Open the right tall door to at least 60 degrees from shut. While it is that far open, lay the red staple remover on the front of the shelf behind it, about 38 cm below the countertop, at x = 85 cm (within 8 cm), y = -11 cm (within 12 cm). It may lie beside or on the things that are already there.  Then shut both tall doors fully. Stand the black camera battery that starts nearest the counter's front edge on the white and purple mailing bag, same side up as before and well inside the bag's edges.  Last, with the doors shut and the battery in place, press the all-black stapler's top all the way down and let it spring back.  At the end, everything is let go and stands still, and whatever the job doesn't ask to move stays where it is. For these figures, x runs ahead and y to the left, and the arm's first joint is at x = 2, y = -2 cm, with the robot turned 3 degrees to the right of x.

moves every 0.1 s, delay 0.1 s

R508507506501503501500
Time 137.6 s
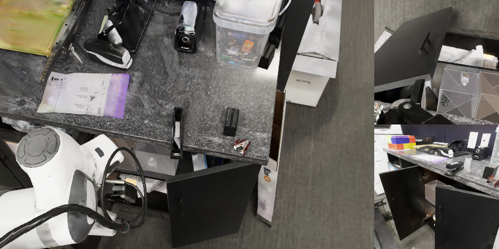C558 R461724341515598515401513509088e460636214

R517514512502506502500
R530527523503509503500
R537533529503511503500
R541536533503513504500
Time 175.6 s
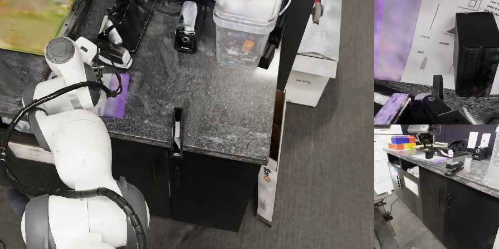C558 R425761450492591541402500480062e462677311

R552493465498506500500
R551494466498505501500
R549495465498505501500
R550496465498506500500
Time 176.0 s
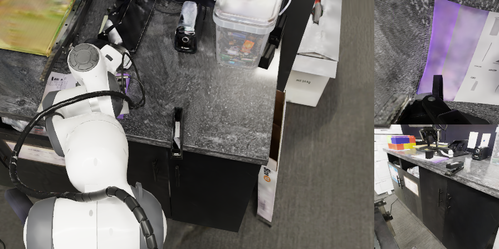C558 R448759436495592538401500488062e470661302

R551495465498506500500
R550495465498506500500
R551495467498505500500
R552497468498505500500
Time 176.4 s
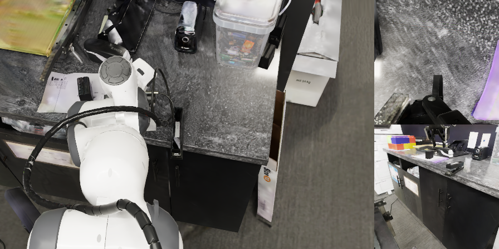C558 R467757424499593536400500497062e476652293

R549503477498505500500
R548509485498505500500
R538514496499505500500
R531516502499504501500
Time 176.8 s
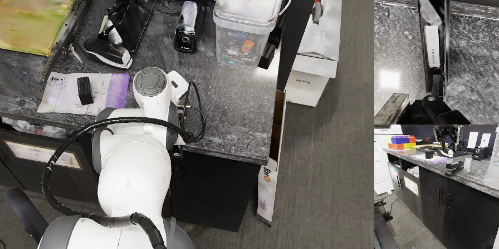C558 R489759416503594533400501505062e481649288

R519513505
R515508504499501500500
R507502501
hold
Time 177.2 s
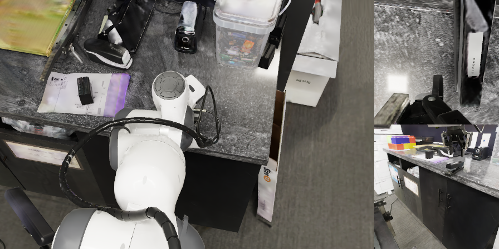C558 R497763417503594533400501508062e484651291

hold
hold
hold
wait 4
R499505500500500500460
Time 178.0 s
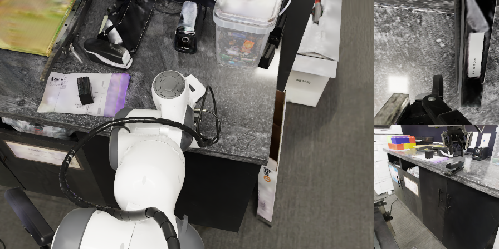C558 R497763417504595532400501508062e484652291

R498509500500500500460
R498513500500500500460
R499513501501500500460
R500511500501500500462
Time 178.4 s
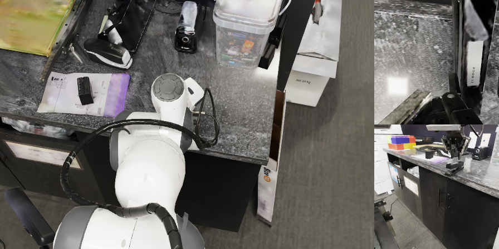C558 R497767417503595532400501508033e484653293

R500510500501500500472
R500508500500500500481
R500507500500500500491
R500506501
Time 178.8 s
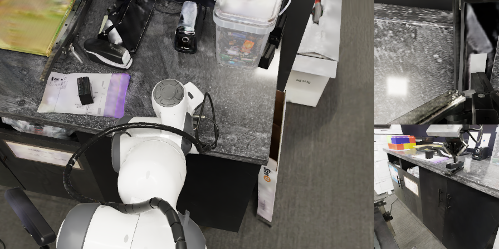C558 R497771417503595532400501508000e484654294

R500509499
R500511499
R500513498
R500513498
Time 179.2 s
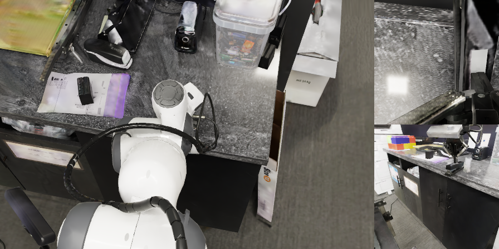C558 R497772417504595532400501508000e485655295

R500512499
R500513498
R500515498
R499515497
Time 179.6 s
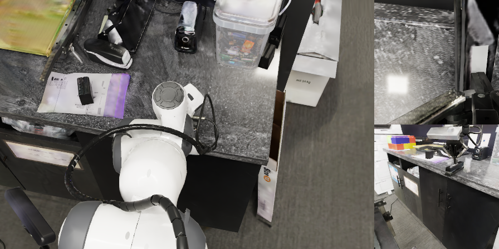C558 R497773418504594533400501508000e485655295

R499515497
R499515496
R499515497
R499515497
R499515496
R499515496
R499515496
R499498496499500501540
R499481496499500501540
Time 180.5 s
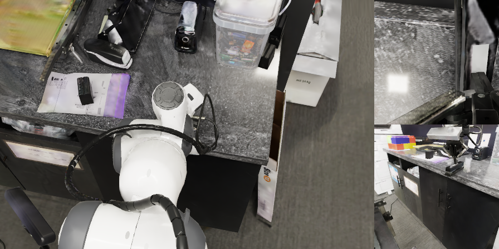C558 R497773418504594533400501508003e484654294

R500464492499500501540
R501454488499500500540
R506463470498501501540
R512473455497502501540
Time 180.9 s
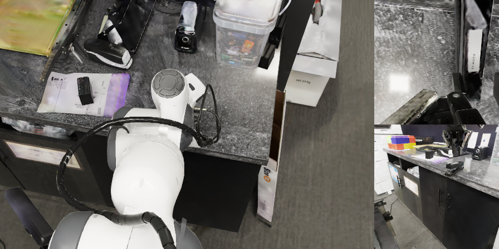C558 R498757413504595531400501510040e483647285

R518481446498502501540
R516484446499502501538
R511490454498501501529
R511491463499501501519
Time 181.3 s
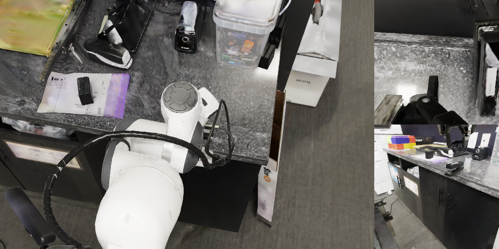C558 R505750394504596529401501513073e480639272

R507493475499501501510
R505495480
R501498490
R500499497
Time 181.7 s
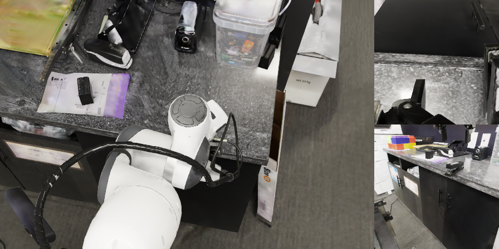C558 R508748384504596527401500514088e478635264

hold
hold
hold
hold
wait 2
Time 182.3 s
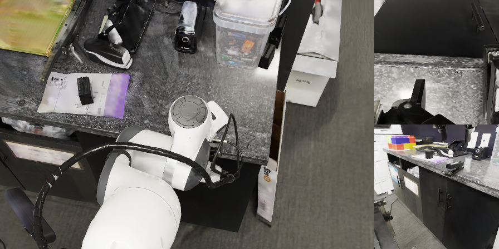C558 R508747384504596527401500514088e477635263

hold
hold
hold
hold
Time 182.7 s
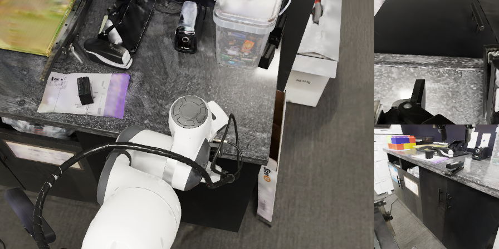C558 R508748384504596527401500514088e477635263

hold
hold
hold
hold
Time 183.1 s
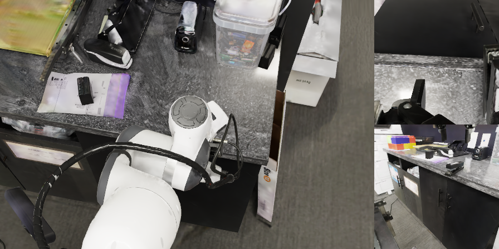C558 R508748384504596527401500514088e477635263

done
